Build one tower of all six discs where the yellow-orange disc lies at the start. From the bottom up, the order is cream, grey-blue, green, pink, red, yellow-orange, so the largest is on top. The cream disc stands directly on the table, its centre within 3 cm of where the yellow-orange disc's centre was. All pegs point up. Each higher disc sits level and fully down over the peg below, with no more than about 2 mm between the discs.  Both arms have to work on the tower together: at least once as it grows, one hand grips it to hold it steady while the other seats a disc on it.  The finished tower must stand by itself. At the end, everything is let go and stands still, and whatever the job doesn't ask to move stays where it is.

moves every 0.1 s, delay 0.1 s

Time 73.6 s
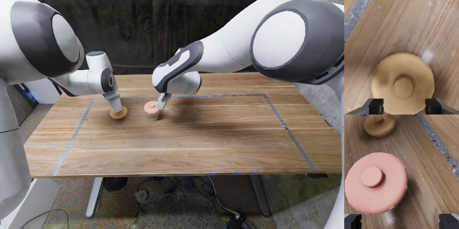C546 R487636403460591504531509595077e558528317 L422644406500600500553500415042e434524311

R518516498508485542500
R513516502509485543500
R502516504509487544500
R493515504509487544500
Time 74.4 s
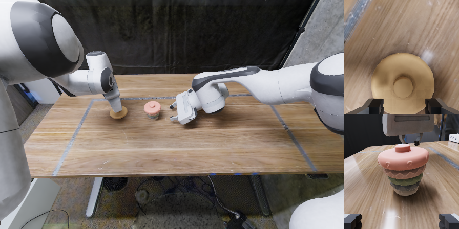C546 R493649398410543491493508599077e599563326 L422644406500600500553500415042e434524311

R485493512505497523500
R489490512504499516500e493520502
R494487511504500511500e493506502
R496485511503500508500
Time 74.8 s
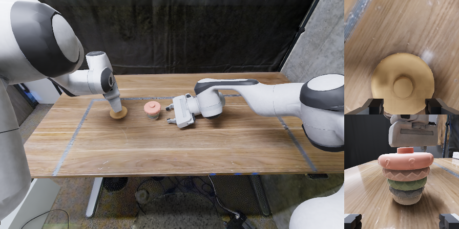C546 R489652399404527488489504599077e599576326 L422644406500600500553500415042e434524311

R498486509503499505500
R499487508503499505500
R500488506503499504500
R501488506502499504500
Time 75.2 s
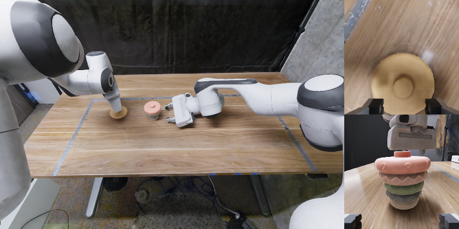C546 R488651400404524488489502599077e598576326 L422644406500600500553500415042e434524311

R501490505502500503500
R501492503
R500495501
R499497500
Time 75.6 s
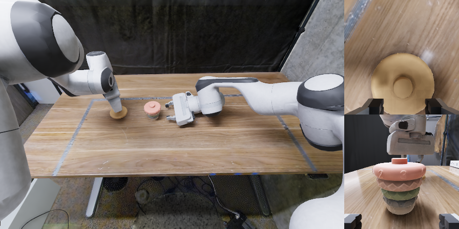C546 R488649402403521489489500599077e598576326 L422644406500600500553500415042e434524311

hold
hold
hold
hold
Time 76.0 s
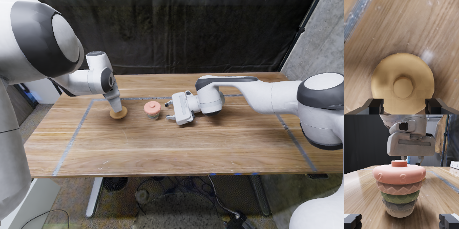C546 R488648402403521489488500599077e597575327 L422644406500600500553500415042e434524311

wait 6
R496501499 L502505502
R491501498 L504509504
R482502497 L506518505
R473503497 L506526506
R469503498e475498507 L504529505
R467503499e473498508 L501528506
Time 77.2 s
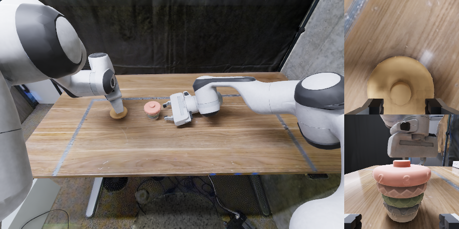C546 R484648400403521488488500599077e595575327 L424646406500600500553500415042e435525312

R473503502 L499520507
R480502504 L498513508
R490501505 L499508508
R496501506 L499506508
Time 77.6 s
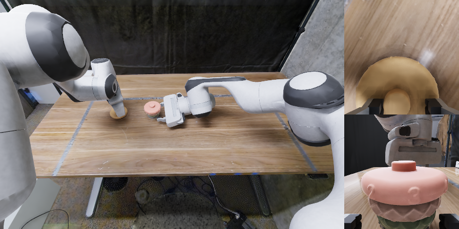C546 R475649399403520488488502599077e590575329 L424651405500600500553500415042e434527314

R500501505 L499506508
R500501505 L499506508
R500501504 L499506506
R500501504 L500505504
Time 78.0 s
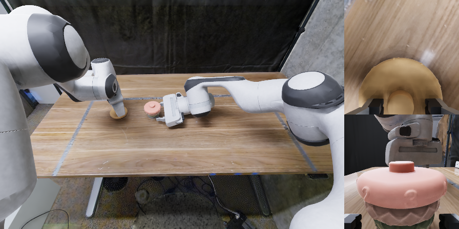C546 R475649399403520488488501599077e589575329 L424651407500600500553500415042e434528314

R499501503 L500504503500500500495
R499501502 L500503502500500500495
R494501500e489493503 L500502501500500500493
R490501499e486493503 L501503499499500500493
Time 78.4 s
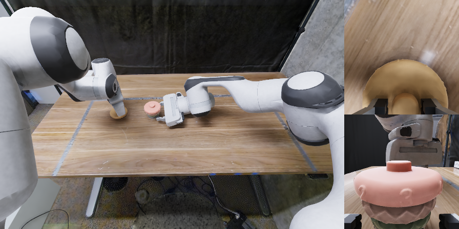C546 R475649400403521489489500599077e588575329 L424652408500600501553501415033e434529315

R487500499 L501503499499500500495
R486499498 L501502499499500500493
R491499499 L500502499500500500493
R497501500 L500502499500500500495
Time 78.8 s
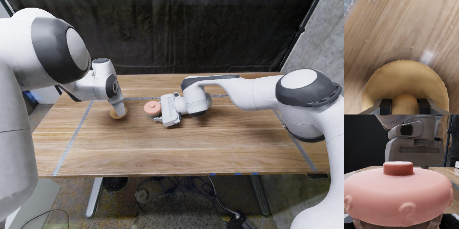C546 R471649399403521489489500599077e585574330 L424652408500600500553501415023e434529315

L500493499500500500493
R502502500 L500485499500500500495
R502501500 L503465498500500500495
Re496495501 L505445497500500500506
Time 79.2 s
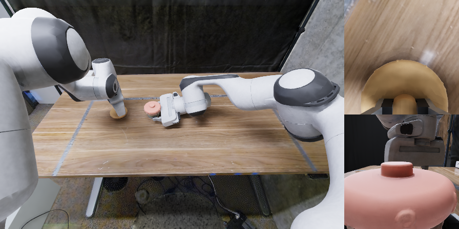C546 R471649400403522489489500599077e584573330 L424651408499600501553501415021e435529314

Re495494501 L524429492
L542419487
R500499498500498500495 L561427479
R499498499500498501495 L572440472
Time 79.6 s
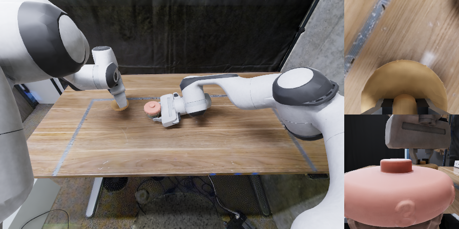C546 R471649400403522490489500599076e583572330 L430637411499600502553502415021e437523311

R500499499499499501493 L568457469
R500500500499500501493 L559468468
R500501500499500500493 L537481472
R500501500500500500493e495495501 L520490476
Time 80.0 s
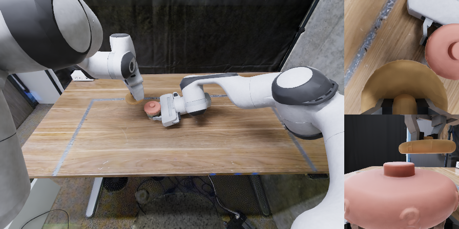C546 R471649400403521488488500599066e582572330 L452627408500600502553501415021e445515306

R500501500500500500495e496495501 L506492480
R500501500500500500495 L499491483
R500501500500500499506 L497489486
L497488488
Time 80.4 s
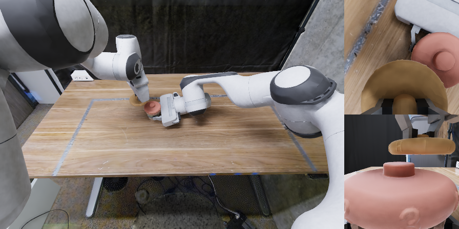C546 R471649400403521488488501599065e582571330 L455628406500600500553500415021e447514305

L497487488
L497488489
L498490490
L499493493
